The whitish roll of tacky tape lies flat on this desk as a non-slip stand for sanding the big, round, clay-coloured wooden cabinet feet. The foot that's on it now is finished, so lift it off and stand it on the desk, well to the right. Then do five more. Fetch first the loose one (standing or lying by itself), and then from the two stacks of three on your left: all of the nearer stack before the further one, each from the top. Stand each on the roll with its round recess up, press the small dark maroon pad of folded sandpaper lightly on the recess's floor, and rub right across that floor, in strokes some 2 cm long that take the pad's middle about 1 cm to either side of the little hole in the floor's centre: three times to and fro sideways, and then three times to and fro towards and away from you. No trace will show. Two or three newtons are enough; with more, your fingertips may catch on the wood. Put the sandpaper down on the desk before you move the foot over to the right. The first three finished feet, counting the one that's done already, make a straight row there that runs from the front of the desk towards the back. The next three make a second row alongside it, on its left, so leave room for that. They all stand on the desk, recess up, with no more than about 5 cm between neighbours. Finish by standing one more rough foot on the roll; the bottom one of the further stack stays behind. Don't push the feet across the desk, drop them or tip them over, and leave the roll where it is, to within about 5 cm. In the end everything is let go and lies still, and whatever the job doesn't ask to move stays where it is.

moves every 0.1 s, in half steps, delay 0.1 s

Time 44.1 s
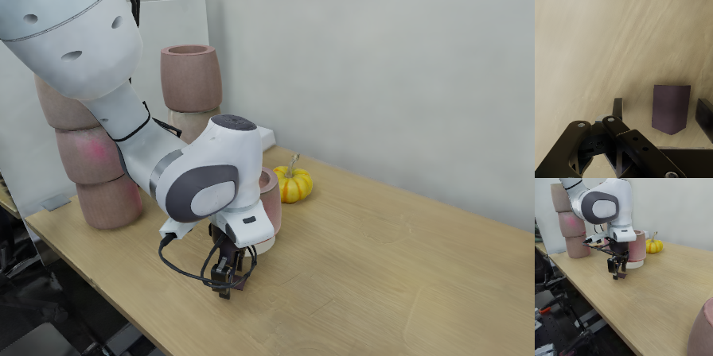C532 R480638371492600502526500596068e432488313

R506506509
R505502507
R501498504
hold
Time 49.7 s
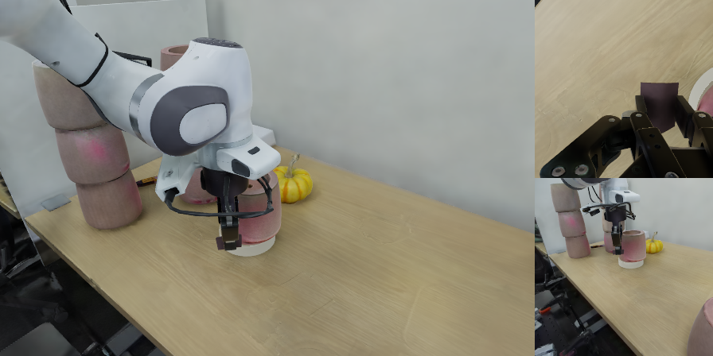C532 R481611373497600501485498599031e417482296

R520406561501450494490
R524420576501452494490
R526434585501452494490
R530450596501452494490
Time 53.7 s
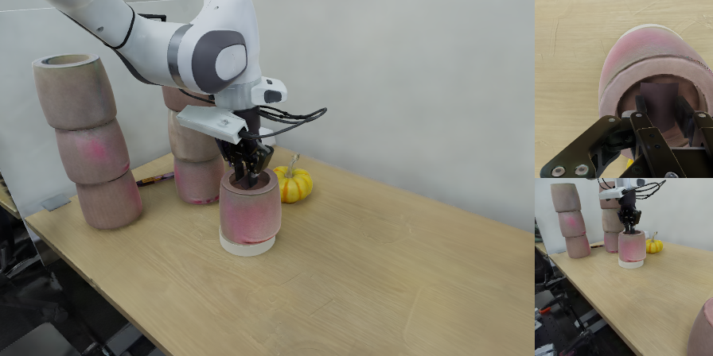C532 R488600407503600504421500561031e426486312

R510512520
R510508520
R509508518
R509504518
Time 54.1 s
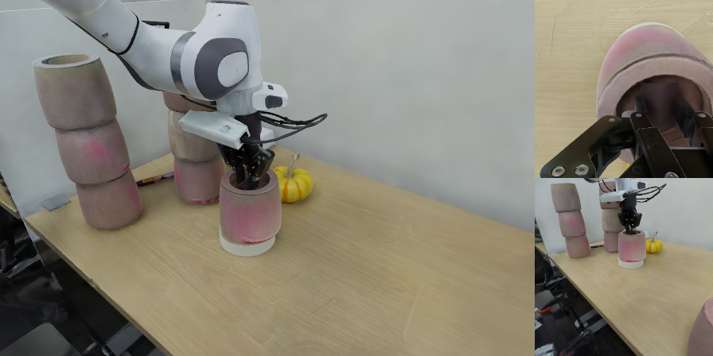C532 R488602408503600504421500561031e427487313

R509504518
R507500516
R507498516
R507498516
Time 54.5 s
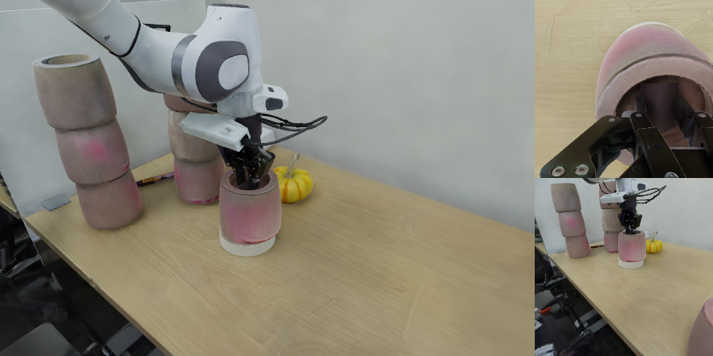C532 R488603408503600504421500561031e428487314

R507498516
R507498514
R506498511
R505500507
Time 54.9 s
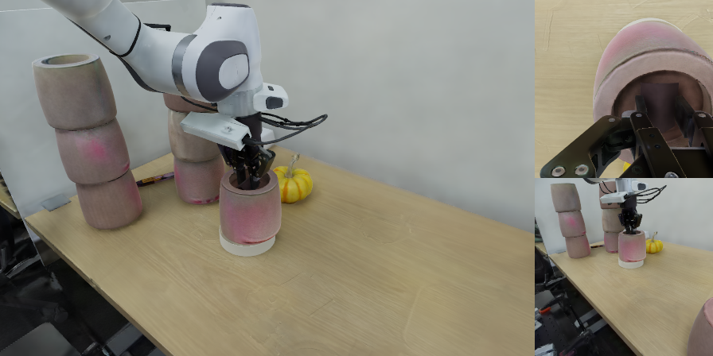C532 R488603409504600505420500560031e428487314

R504500503
hold
hold
R501498496
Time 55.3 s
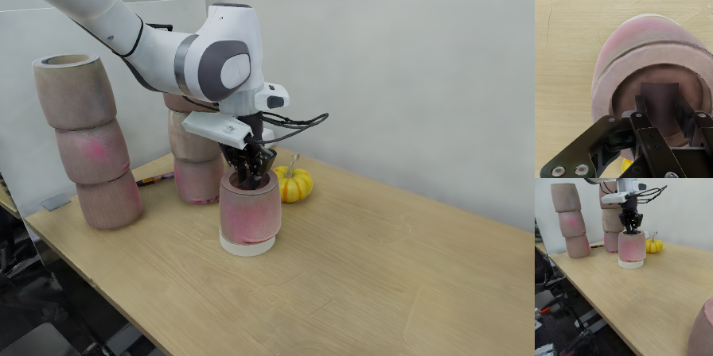C532 R489603410504600505419500559031e429487315

R501498496
R501498496
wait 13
R498502498
R498504498
R498508498
R498512498
R498514498
R496518501
R491520504
R484522511
R476524516
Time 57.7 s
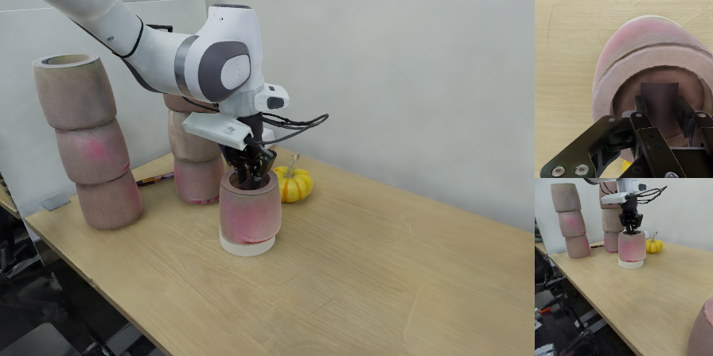C532 R489603410504600505419500559031e429487315

R474526517
R474530517
R485532511
R495532505
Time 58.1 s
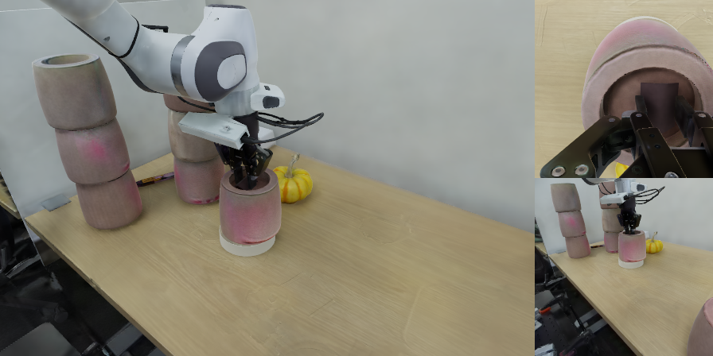C532 R487603411504600505418500557031e428487315

R509532496502506500490
R521532486502506500490
R533530476502506500490
R545528468502506500490
R548526465
R544526466
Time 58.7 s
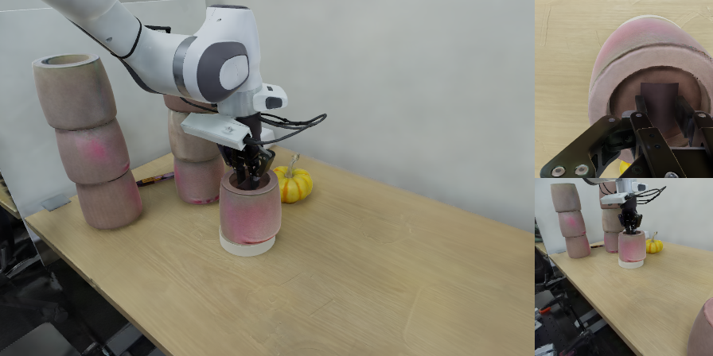C532 R489603410504600505419500558031e429487315

R525524476
R506524489
R490522500
R478520510
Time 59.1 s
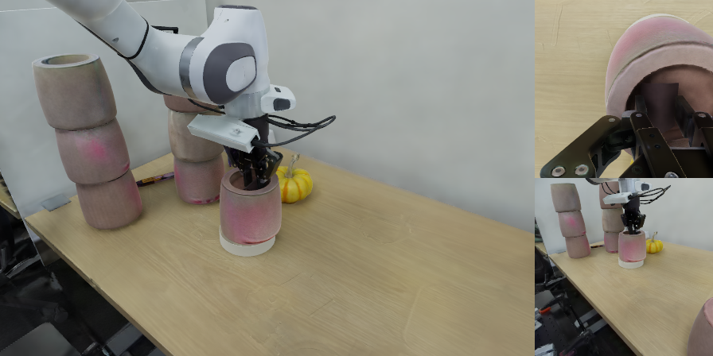C532 R492603408505600505419501559031e429487314

R468518518
R456518526
R453518529
R453516529
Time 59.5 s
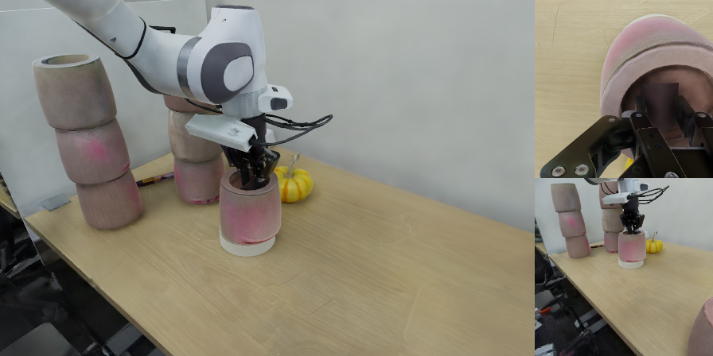C532 R490603409504600505418501558031e429487315

R467516520
R482516511500506502490
R501516496500506500490
R515516487500506500490
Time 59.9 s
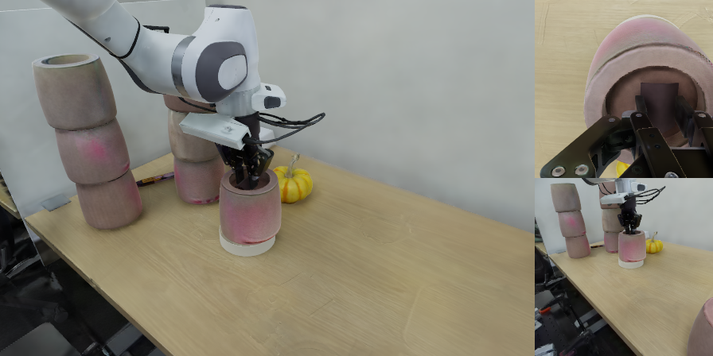C532 R488603411504600505418500557031e428487315

R527518477500506500490
R539520469500506500490
R539520467
R537518469
R520518480
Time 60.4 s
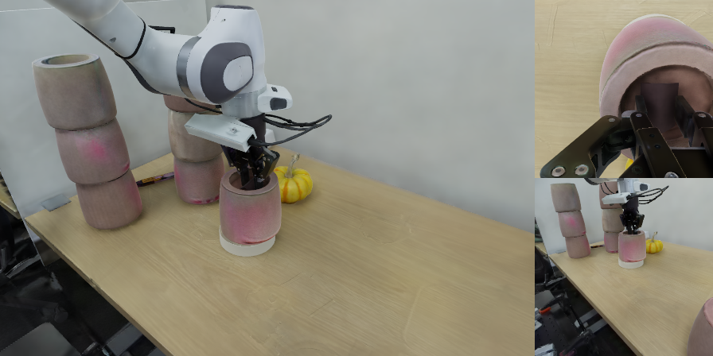C532 R490603409504600505419501559031e429487315

R506518489
R490516500
R478514510
R468514518
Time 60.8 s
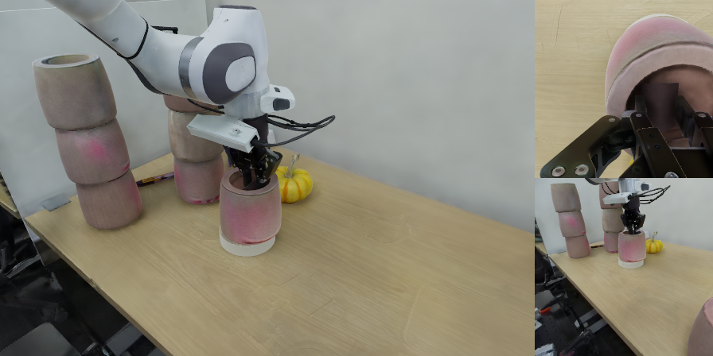C532 R492603408505600505419501559031e429487315

R456514526
R454514527
R456514526
R470514517502506502490
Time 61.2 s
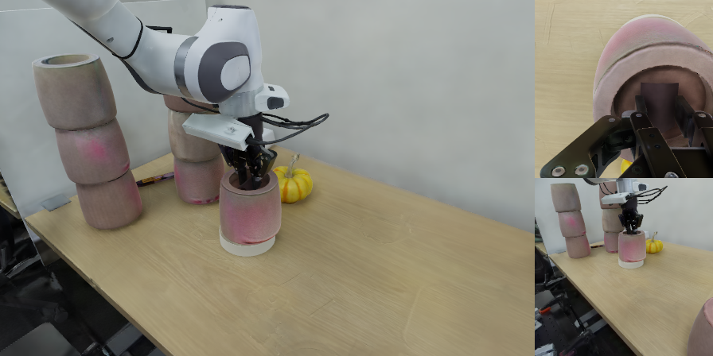C532 R489603410505600505418501557031e429487315

R484514507502506502490
R503514495502506502490
R515516485502506502490
R529520477502506502490
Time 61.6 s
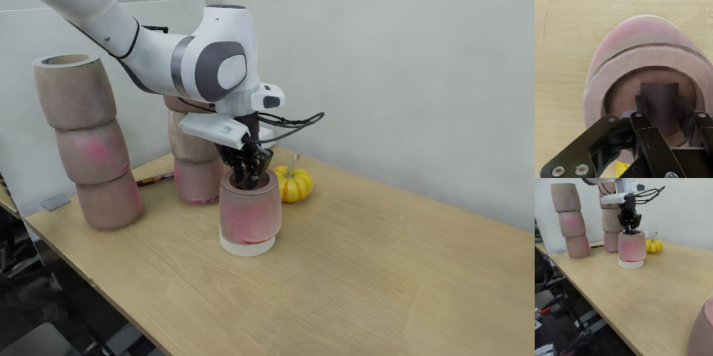C532 R487603411505600505418501557031e428487315

R539520469502506502490
R539520469
R534520470
R516520481
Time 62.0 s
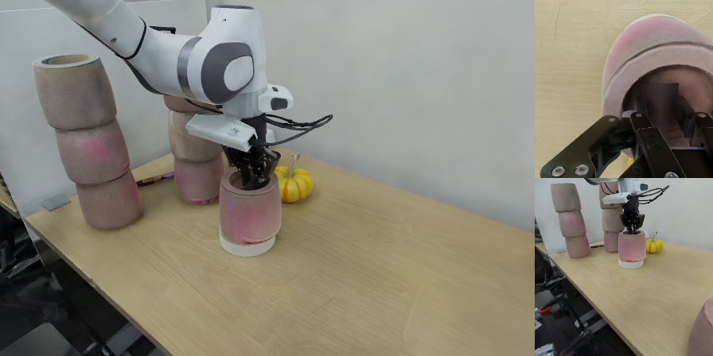C532 R492603408505600505419501559031e429487315

R502518490
R490516500
R478514510
R466514518
R456514526
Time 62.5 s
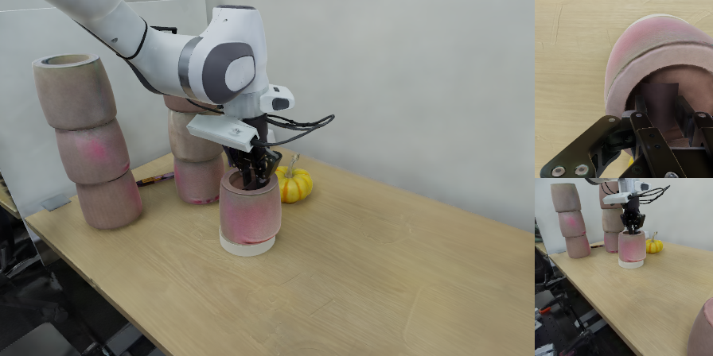C532 R491603408505600505419501558031e429487315

R454514527
R454514527502506502490
R470512518502506502490
R484512509502506502490
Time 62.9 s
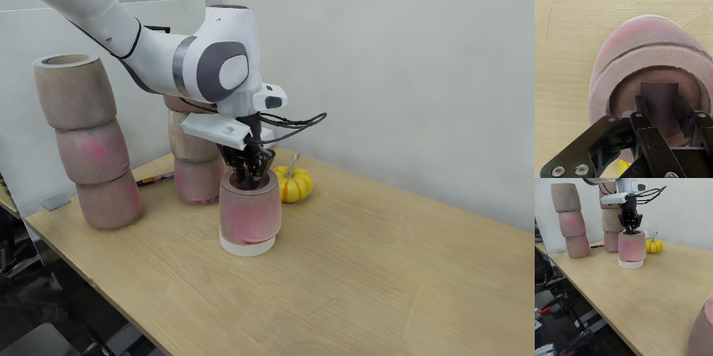C532 R488603410505600505418501557031e429487315

R498512502502508502490
R505516497502508502490
R509520494502508502490
R514522491502508502490
R514526493502506502490
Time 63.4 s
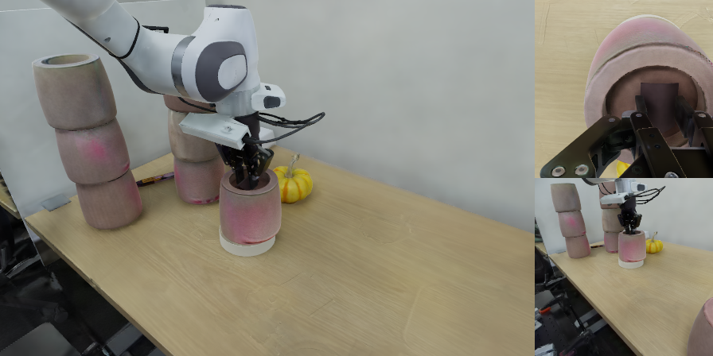C532 R488603411505600505418501557031e428487315

R516526491502506502490
R516526491
R516526491
R514526493
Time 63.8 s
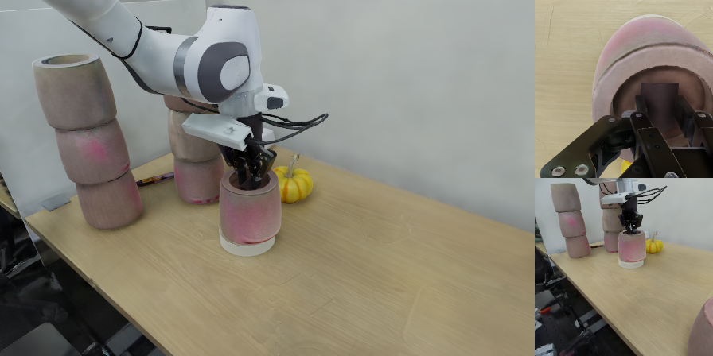C532 R489603410505600505419501558031e429487315

R511526494
R509526496
R507526497
R500500500500500500490
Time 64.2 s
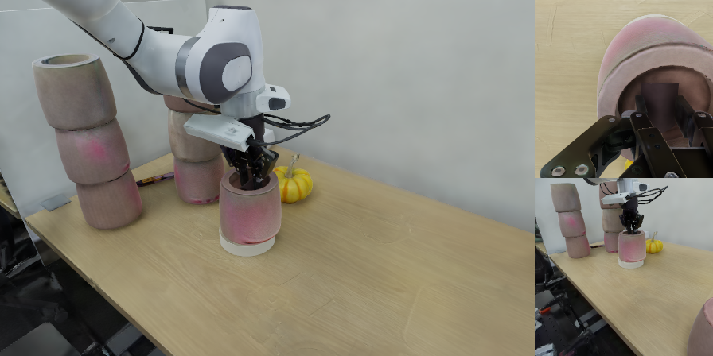C532 R490604409505600505419501559031e429487315

hold
hold
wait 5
R503500505
R504500511
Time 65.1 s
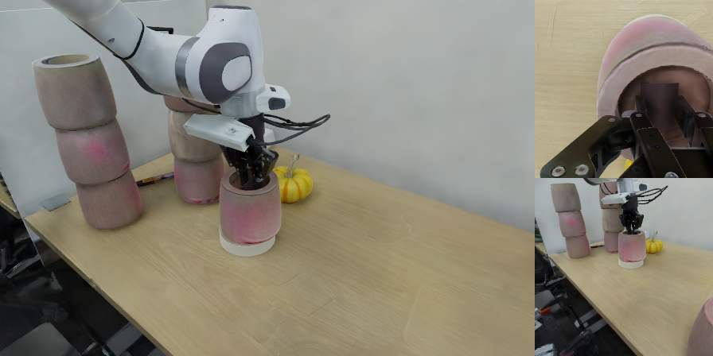C532 R490604409505600505419501559031e429487315

R510500520
R514500531
R515504536
R513510539
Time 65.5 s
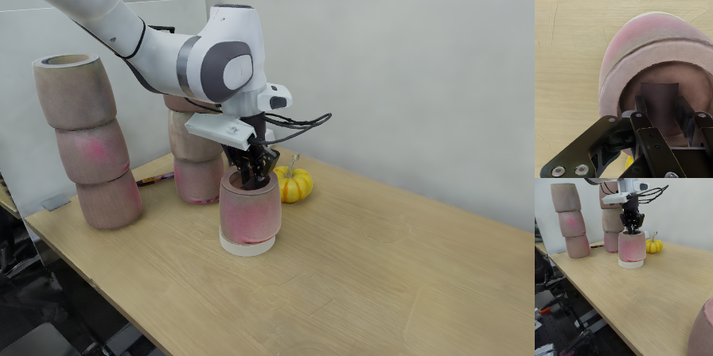C532 R491603410505600505419501559031e429488315

R505514527
R497514516
R486512497
R474510485
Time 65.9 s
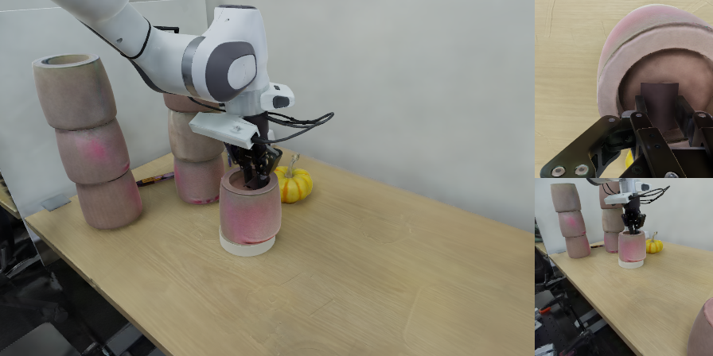C532 R492604412505600505419501559031e430488317

R465510471
R455510458
R452510452
R452508452
R464508466
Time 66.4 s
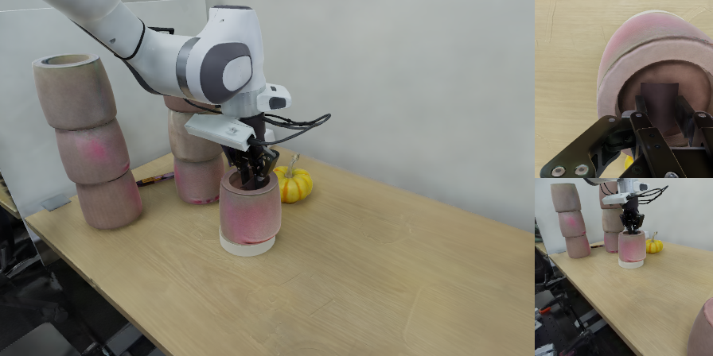C532 R490603409505600506419501559031e429487315

R475508481
R491508504
R504512521
R516514534
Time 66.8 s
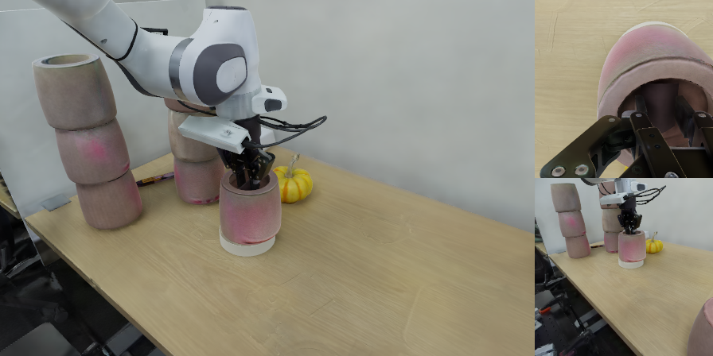C532 R488604407505600505419501558031e428487313

R525518548
R528518553
R527520550
R515518536
R506516522
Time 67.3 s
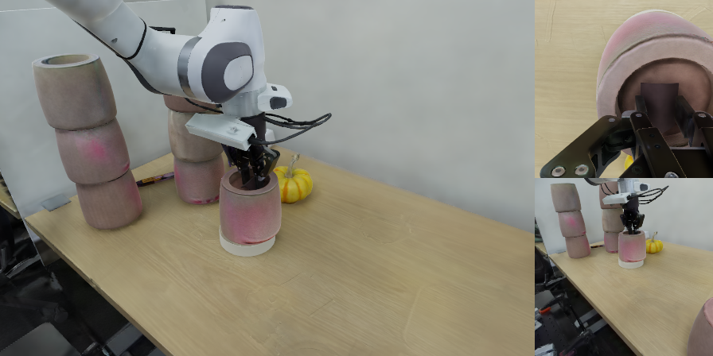C532 R491604411505600505419501559031e429488316

R491514502
R480512488
R470510476
R461508462
R458508457
